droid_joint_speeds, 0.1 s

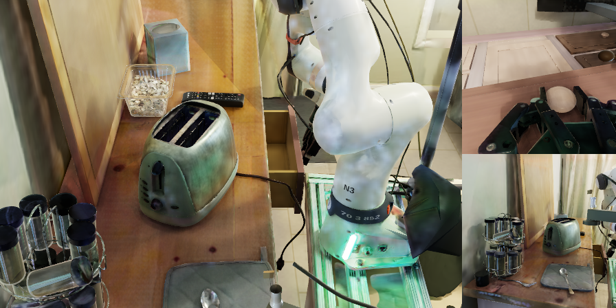R joints -58 44 -26 -125 62 133 -137, 90 -436 -184, 36 25 -90, -8 97 23, 43. Camera 213 959 874, 6 -80 -60, -100 -7 0

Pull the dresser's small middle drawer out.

[0.00, 0.00, 0.00, 0.00, 0.00, 0.00, 0.00, 0.97]
